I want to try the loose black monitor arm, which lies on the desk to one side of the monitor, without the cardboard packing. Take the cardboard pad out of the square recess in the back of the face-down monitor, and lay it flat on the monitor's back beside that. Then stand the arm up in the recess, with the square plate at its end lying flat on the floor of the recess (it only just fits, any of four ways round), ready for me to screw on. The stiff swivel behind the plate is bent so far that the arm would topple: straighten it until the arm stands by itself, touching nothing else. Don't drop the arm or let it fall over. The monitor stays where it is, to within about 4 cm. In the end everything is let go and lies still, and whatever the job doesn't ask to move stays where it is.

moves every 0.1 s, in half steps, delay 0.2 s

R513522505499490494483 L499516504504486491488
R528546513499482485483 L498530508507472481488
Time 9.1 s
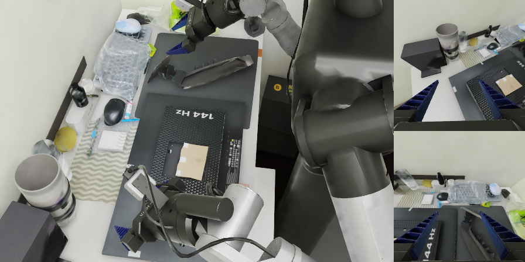C553 R480690477419558510511499599104e584685458 L466691345432559544555500583103e571664291

R539556526500482482491e542482572 L500532518509472480493
R539556524500480482500e546478575 L498532518509472482500
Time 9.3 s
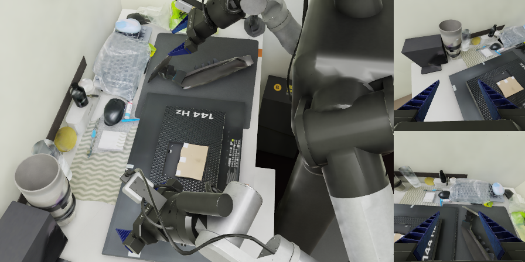C553 R481693477420560505505499600092e586685461 L465694344432562539548496588096e570666293

R539556526502480482500 L500534516507472479500
R539554524500482484500 L502532519509472480500
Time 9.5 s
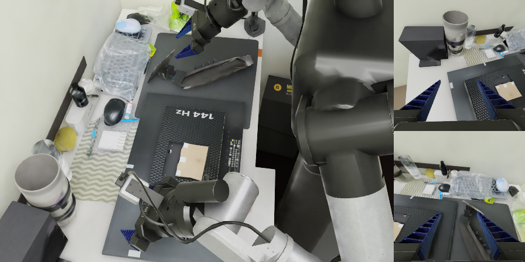C553 R485698479425566498497499600087e589683468 L465698346433566533537490593092e567670297

R543550525500482484500 L504530519509470480500
R547550528500482484500 L507532520510470478500
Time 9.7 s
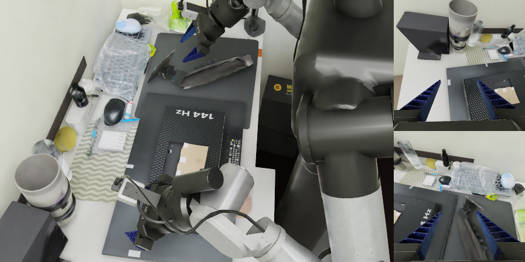C553 R489704481429570493489499599087e593681473 L465701347435570528525485596092e564674301

R549550528500480484500 L508530525509472480500
R552550531500480482500 L510530525507472479500
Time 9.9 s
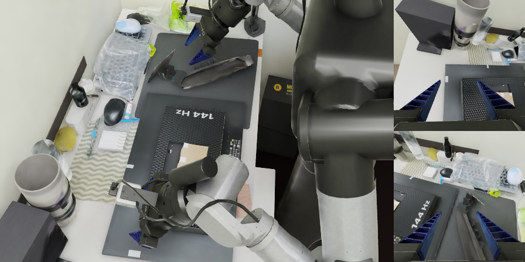C553 R493709483434574488482500598087e595679476 L466705348437575522512481597092e560677305

R552546531500482482500 L516530527507472479500
R552544531500482484500 L516528527509472480500
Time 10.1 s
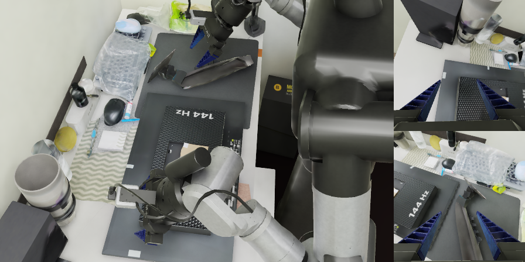C553 R498714486440578482474501596087e597678479 L467708350441579518499477597092e557680310

R534528521500490490500 L510516519505484487500e475500502
R536528521498490489500 L512514519505484489500e472496495
